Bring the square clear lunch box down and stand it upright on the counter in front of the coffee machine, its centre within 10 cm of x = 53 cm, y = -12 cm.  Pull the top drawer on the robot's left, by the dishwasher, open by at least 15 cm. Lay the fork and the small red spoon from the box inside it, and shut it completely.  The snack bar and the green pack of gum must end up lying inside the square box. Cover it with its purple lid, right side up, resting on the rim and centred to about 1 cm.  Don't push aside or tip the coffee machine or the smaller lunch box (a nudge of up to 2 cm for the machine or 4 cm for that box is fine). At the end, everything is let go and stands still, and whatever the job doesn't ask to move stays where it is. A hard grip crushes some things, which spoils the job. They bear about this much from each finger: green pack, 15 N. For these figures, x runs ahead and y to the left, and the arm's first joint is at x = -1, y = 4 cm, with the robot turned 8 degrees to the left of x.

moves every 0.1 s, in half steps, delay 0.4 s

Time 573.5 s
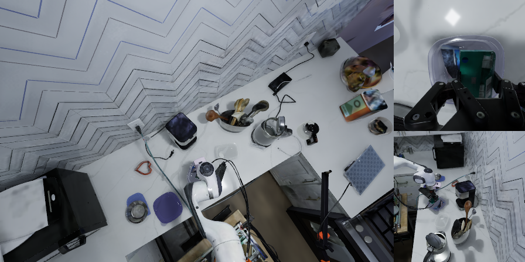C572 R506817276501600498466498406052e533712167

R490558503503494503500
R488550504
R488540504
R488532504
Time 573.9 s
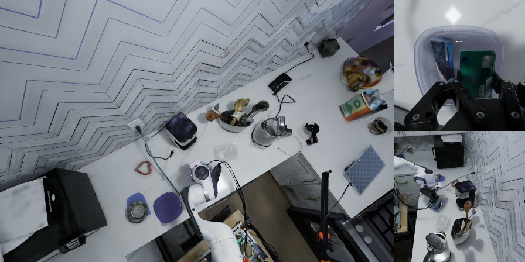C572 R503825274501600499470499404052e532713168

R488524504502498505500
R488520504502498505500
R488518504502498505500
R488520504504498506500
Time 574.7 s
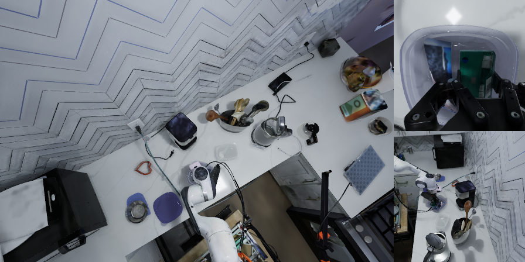C572 R503835274502600499472499404052e529714172

R486504503502498505500
R485502505504498506500
R489502502
R494502500
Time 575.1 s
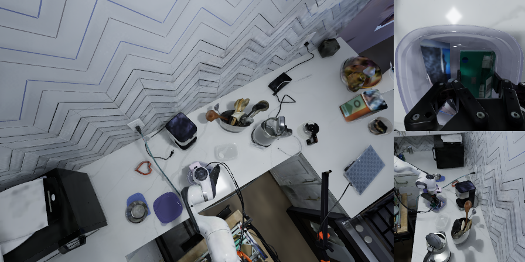C572 R503837274502600499472499404052e528714173

hold
hold
hold
hold
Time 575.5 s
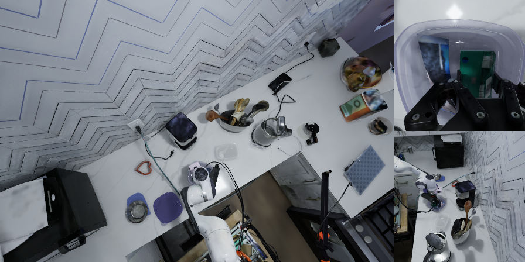C572 R501837274500600500472500404052e528714173

hold
R503496499500500500507
R503496499500500500507
R503496499500500500506
R503496499
R501478498
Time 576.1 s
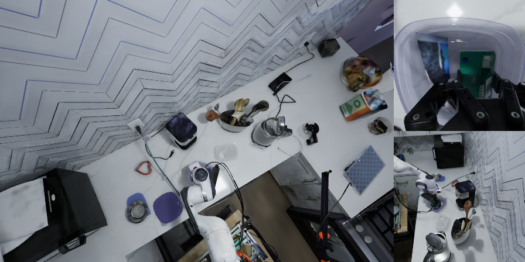C572 R501837274500600500472500404053e528714173

R501460498
R499422497
R498392493
R481368482497502497500
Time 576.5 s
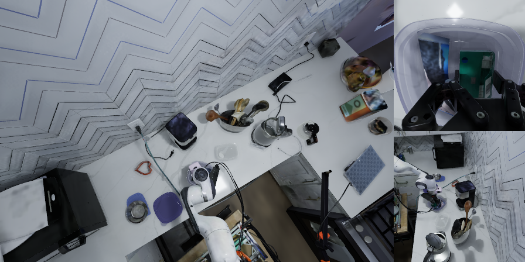C572 R501837274500600501472500404059e529714172

R464356471497504497500
R449390454499514497495
R442428441501522498495
R440462434503526499500
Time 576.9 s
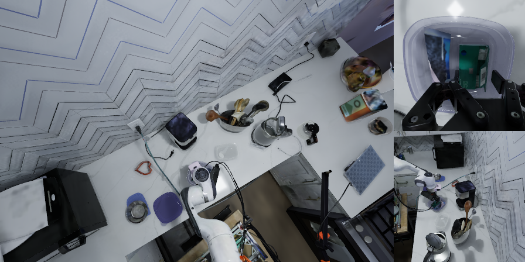C572 R499825274497600501473501404059e532713167

R460486444501522498500
R459500439501524498495
R458504438504530501495
R446508434507534503500
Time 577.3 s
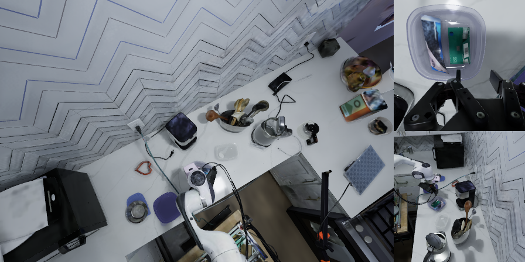C572 R490810268494600503467501406054e536711159

R456506447507526503500
R454506441507528503495
R452504441507530505495
R442506434509534505500
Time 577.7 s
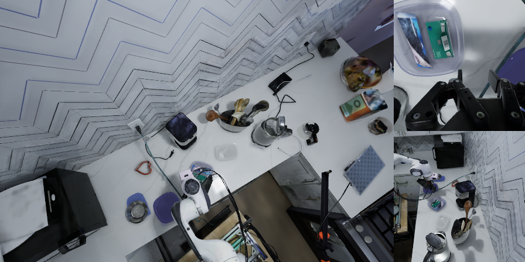C572 R482810259493600504455501411049e539711153

R455504446507526505500
R452506442507528505495
R450504442508530507495
R440506434508534507500
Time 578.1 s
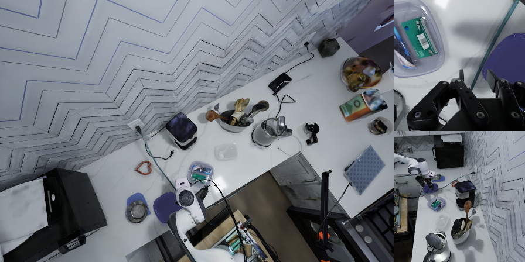C572 R474811251491599508444502417044e541711148

R453504445506528507500
R450504442506528507495
R447504443507530509495
R437506435507534509500
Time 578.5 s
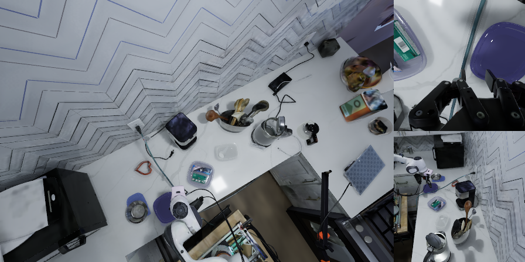C572 R466812243489598513433502425038e542711143

R449506444506526507500
R446512445504524506500
R443518448504522506500
R435522447504522506500
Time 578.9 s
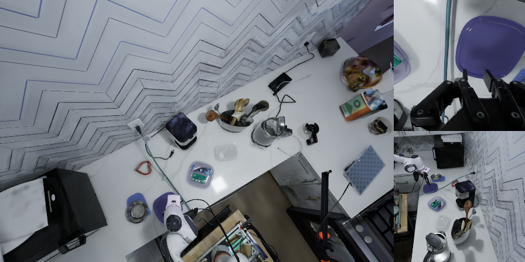C572 R458812234487597518424502435033e543712139

R443520454502518505500
R445524464501512503500
R452526475499508502500
R454528480500506500500
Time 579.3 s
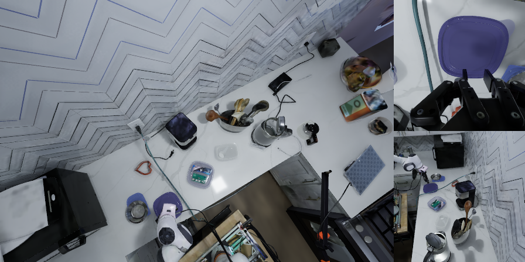C572 R449814226486596522418501443033e542712136

R459528484
R463524485
R466518489
R469514492
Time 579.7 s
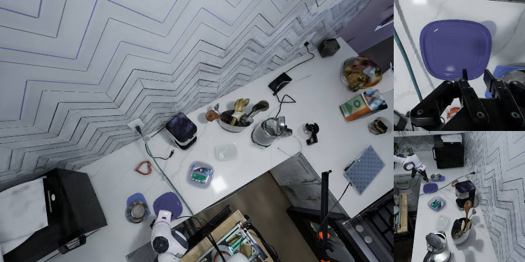C572 R443817221485596524415500447033e540712136

R470512495
R469510497
R467510496
R471508497
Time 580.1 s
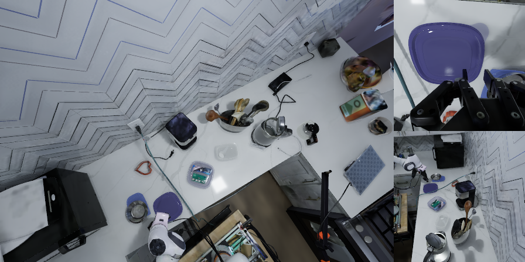C572 R440820218485596524415500447033e537712137

R477506499
R480504503
R481502504
R483500504
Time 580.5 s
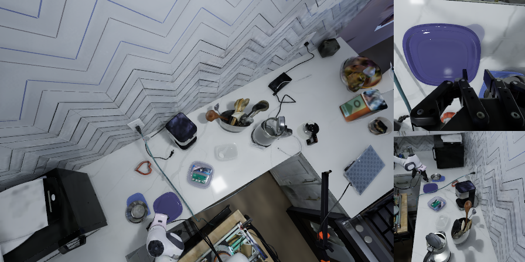C572 R438821217485596524415500447033e536712138

R483500504
R484502502
R489502500
R494502498
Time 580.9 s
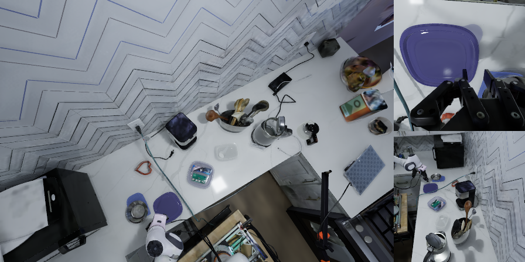C572 R437822217485596524415500447033e535712139

hold
R503498497
R505498498
R507498498
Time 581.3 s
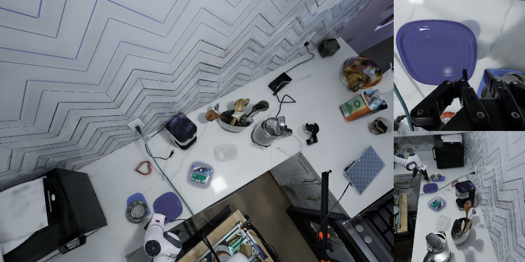C572 R435822218485596524415500448033e534711141

R507498498
R507498498
R506498500
R504496500
R504496500
R504496500
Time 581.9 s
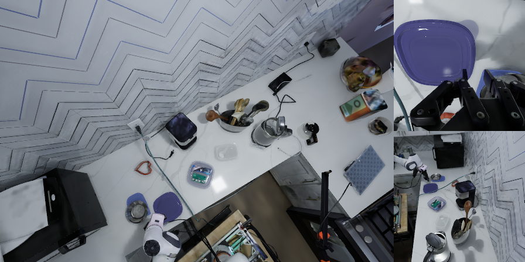C572 R435822217486596524415500448033e534711141

hold
hold
hold
hold
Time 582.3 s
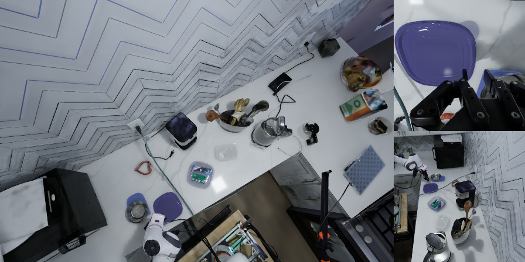C572 R435822217486596524414500448033e534711141

hold
R497518501
R495532502
R489552506
R480570512499502502500
R477572515
R476570517
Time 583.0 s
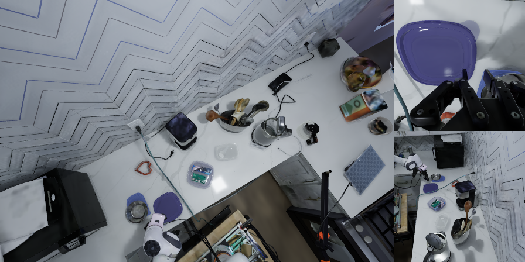C572 R436822217487596524415501448033e534711142

R476556517
R479546515
R480530512
R481518510502502507500
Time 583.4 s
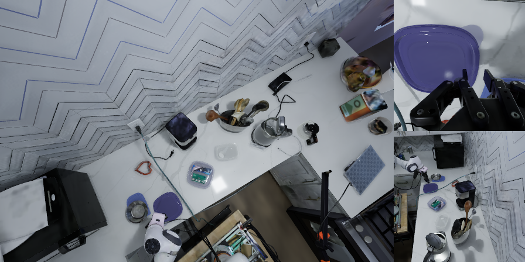C572 R436830218488596523414502448033e530711146

R482510508502502507500
R482506508
R484506507
R484506507
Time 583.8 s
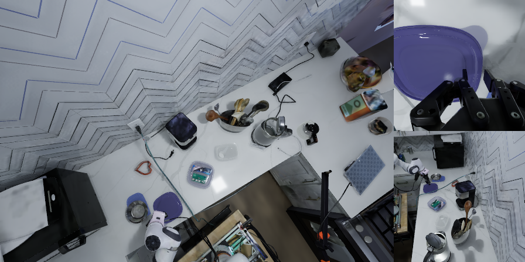C572 R435835219488597523414502448033e527711150

R489508506501500503466
R492508503499500502466
R495506502500500500470
R496504500500500500479
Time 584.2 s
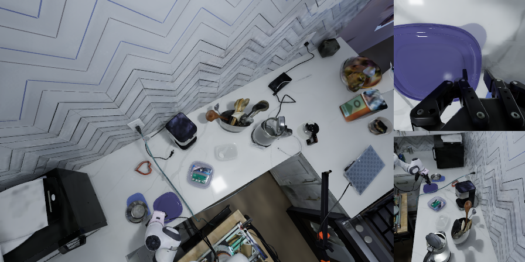C572 R434835219486596524414501449033e526711150

R498490499498500499485
R498476499498500499485
R498440499498500499485
R501406498
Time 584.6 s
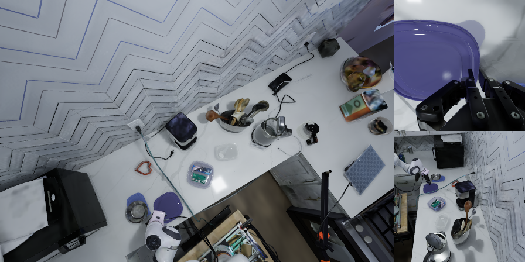C572 R433836220486596524414500449015e525712151

R505414493
R509434488
R512462485
R513482484495496496490
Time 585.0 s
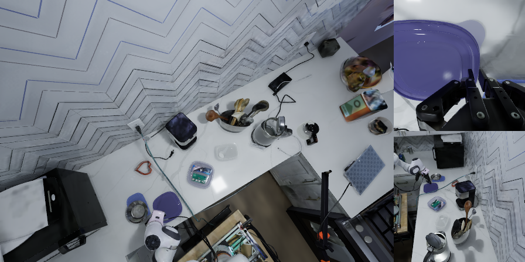C572 R432832221485596525414500450015e526711149

R512490485494496498490
R509492488
R505492491
R504494495
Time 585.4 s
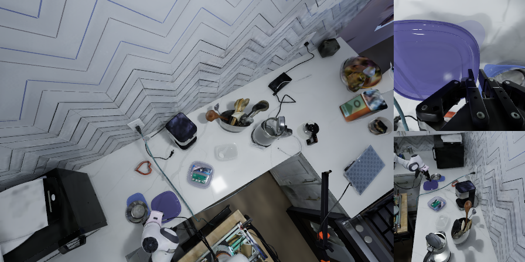C572 R432825221485596526413500450015e529711146

R503498497
hold
R502504501
R502504501
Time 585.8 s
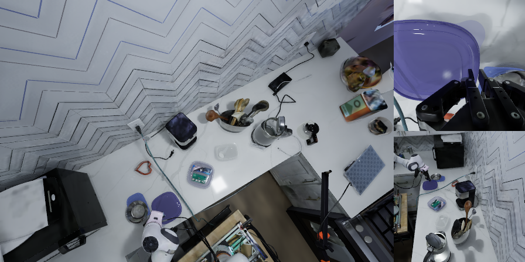C572 R432824220485596524414500449015e530711145

hold
hold
hold
hold
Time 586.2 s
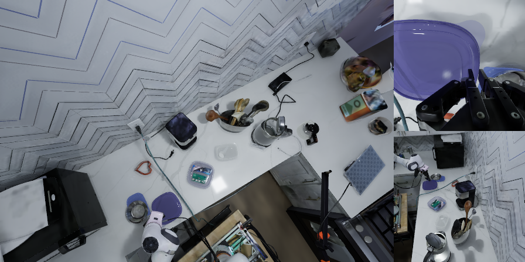C572 R433824220486596523414500449015e531711144

R506488507
R513474511
R537448525500498500490
R559424536501496498490
R573428544501488498490
R579440546500482500490
R580460542500478500490
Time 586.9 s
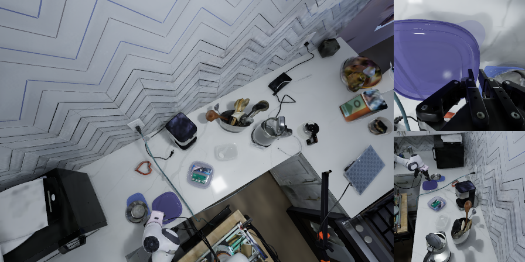C572 R434822221485596524414499449015e533711143

R583482541500474500490
R581494540498470499490
R581500540498468499490
R556502526498478499490
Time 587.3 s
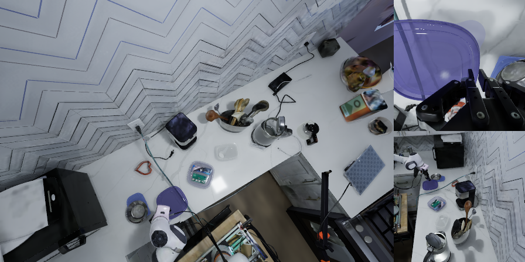C572 R445812230483596523418499443015e540712139

R554502527500478500490
R557500529500474500490
R569500538500470500490
R553498529500478500490
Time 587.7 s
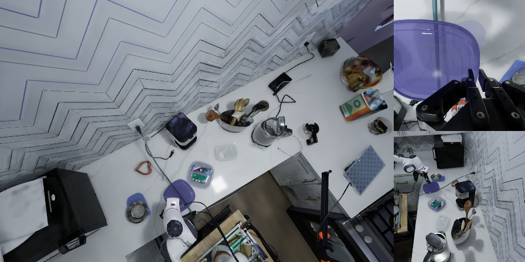C572 R458811237480596521426499432015e545712138

R554498532498478499490
R556498533498474499490
R565498543500470500490
R549496534500478500490
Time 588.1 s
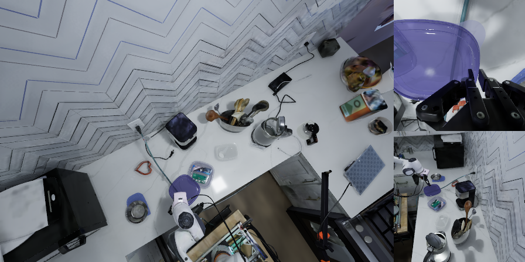C572 R468811243477596518435499424015e548712139

R551492539500478500490
R554490543498474499490
R563490553498470499490
R549492545498478499490
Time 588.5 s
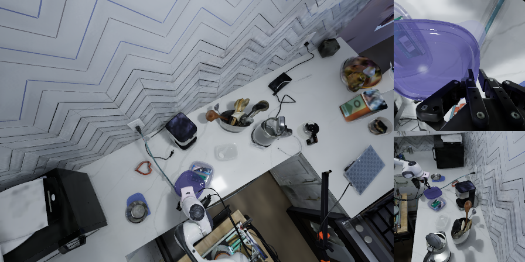C572 R477812248475596516445499416015e551713140

R551496550501478498490
R554500553499476497490
R557502557499474497490
R548522553499480497490
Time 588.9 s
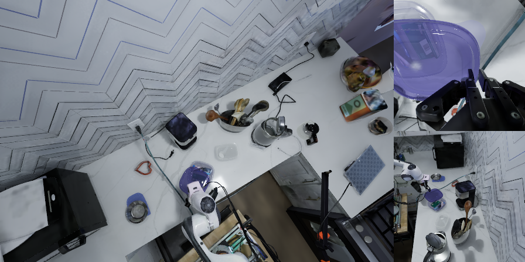C572 R487811253472595512456499410015e554713142

R534536545500486496490
R518546535500490496490
R508546529500494496490
R502540529502496494490
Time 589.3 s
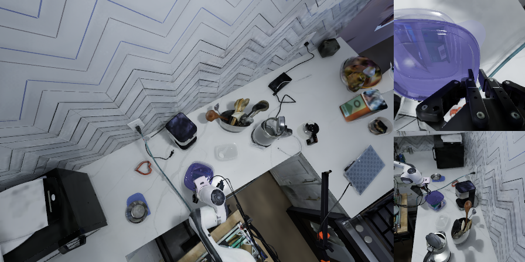C572 R495812258470595509467499406015e554713145

R502532529
R500528528
R501520526
R501518524
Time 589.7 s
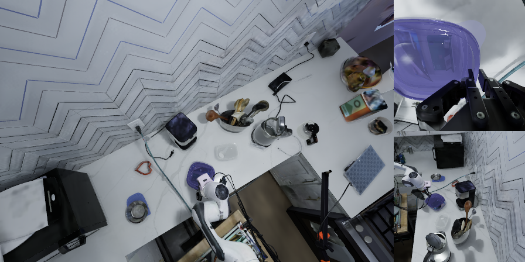C572 R498818259470595506472497404015e552712149

R502520522
R503522520
R501522520
R501518520
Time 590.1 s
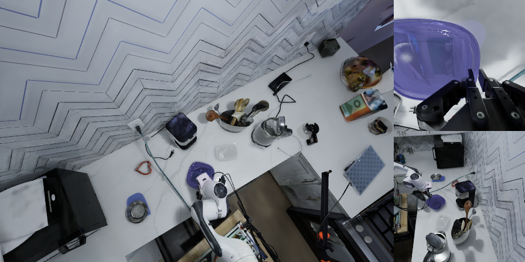C572 R497822260471595505473497404015e550712152

R501512520
R503508520
R503504520
R503504520
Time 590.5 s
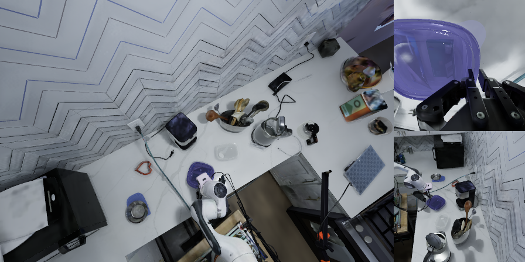C572 R497824260471595505473497404015e550712153

R502504516
R500504511
R499502508
R500500504
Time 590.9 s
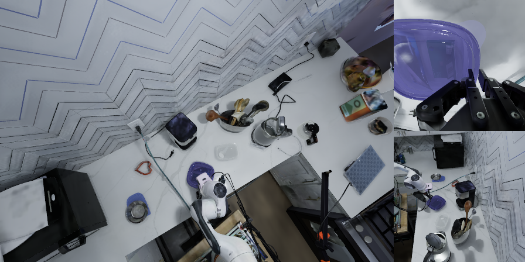C572 R497824261471595507472498404015e549712154

hold
hold
hold
hold
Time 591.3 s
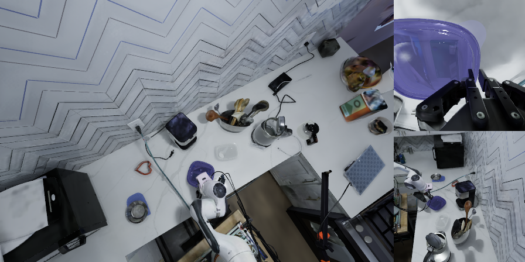C572 R497825262471596508472499404015e548712154

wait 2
R501498498499500502514
R501496498499500502509
R501496498500500500509
R499496497
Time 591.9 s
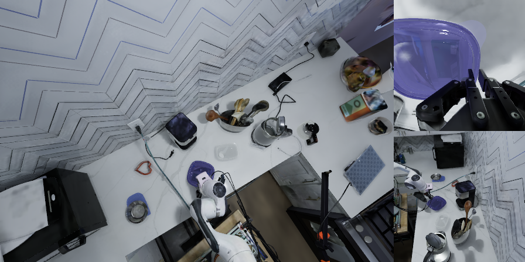C572 R497825262472596508472499404015e548712155

R501482496
R506468496
R511438489500500500509
R514410482498500499509
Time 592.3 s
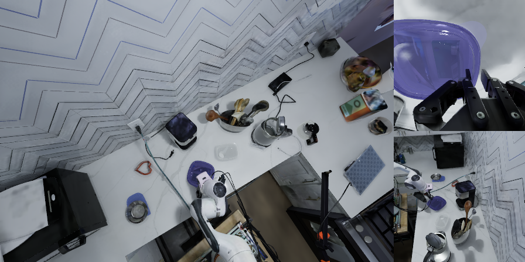C572 R498825263472596508471499404024e549712154

R507382471498502499533
R497364463498502499526
R490356455499504497540
R485356451500504496540
R496400462500504496533
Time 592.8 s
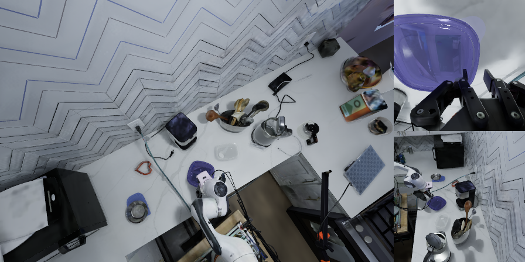C572 R498816263470595507473499404036e551712150

R506444474500504494524
R514484486498504493514
R516502491499506491505
R516506493499506491500
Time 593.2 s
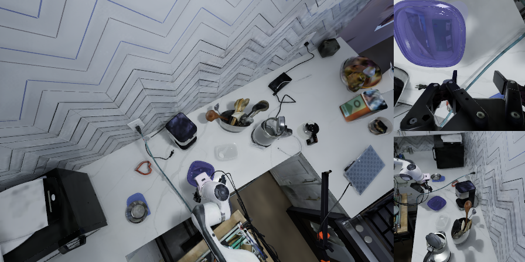C572 R493795257468595507473499404074e557714143

R516506493499504491500
R512506492498504493500
R508504495
R503502497
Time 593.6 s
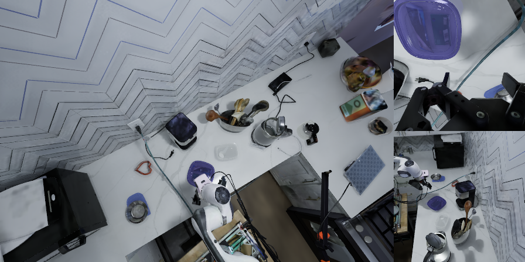C572 R493792256468595508473499404088e558714140

hold
hold
hold
hold
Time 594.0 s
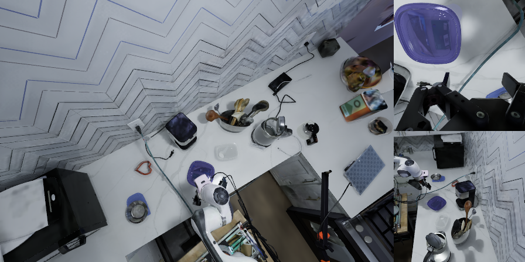C572 R495793256472596508471499404088e558714140

hold
hold
hold
hold
